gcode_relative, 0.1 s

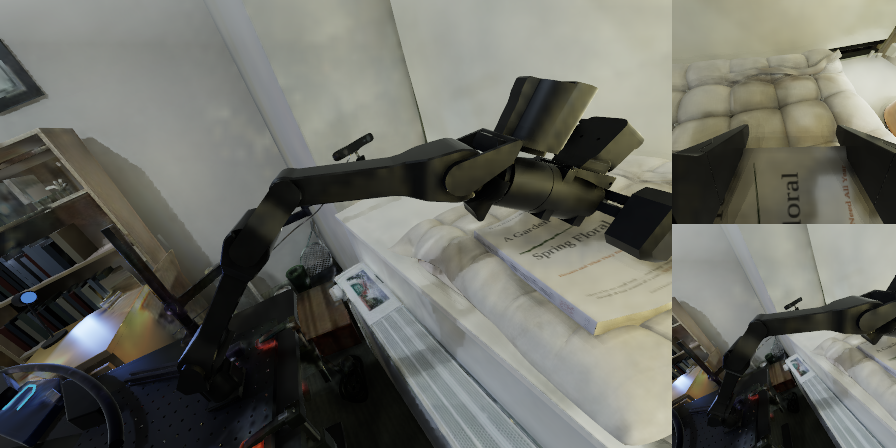R 657 -138 150, 82 -9 -57, -12 -99 -1, 79. Camera 322 -384 411, -1 91 -42, 91 -17 -38

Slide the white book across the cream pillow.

G91 G1 X-3.7 Y-1.7 Z0.3 A0.4 B0.8 C-1.3 S80.4
